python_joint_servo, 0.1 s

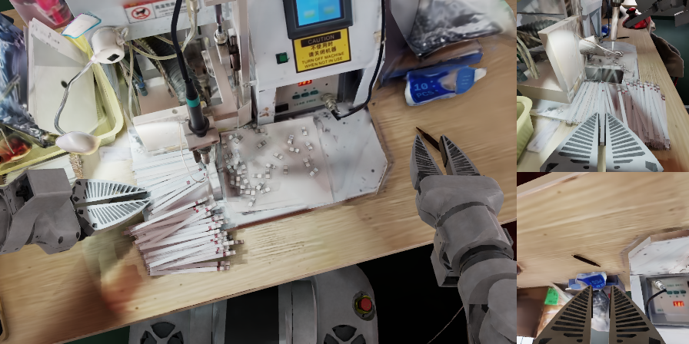R joints -93 -30 1 -130 -127 56 34, 592 -269 60, 84 -1 -55, 1 100 0, 30. L joints 79 61 17 -102 -30 23 -51, 517 173 15, 34 -69 -64, -90 -44 0, 9. Camera 285 -12 798, 33 0 -94, 1 -100 0
right.servo_j([-1.623, -0.523, 0.012, -2.262, -2.211, 0.972, 0.590])
right.gripper.move(0.030)
left.servo_j([1.380, 1.070, 0.293, -1.774, -0.525, 0.408, -0.888])
left.gripper.move(0.009)

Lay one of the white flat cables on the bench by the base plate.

right.gripper.move(0.031)
left.servo_j([1.379, 1.065, 0.300, -1.764, -0.517, 0.396, -0.888])
